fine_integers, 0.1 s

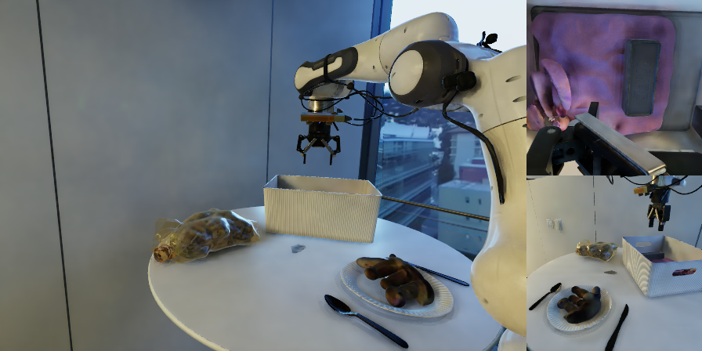R 602 -295 236, 0 0 -100, 82 58 0, 87. Camera 36 476 338, 73 -66 -15, -67 -75 3
60228,-29473,23593,14454,27870,-28,8729

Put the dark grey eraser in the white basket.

60074,-29401,23604,14444,27869,-3,8760
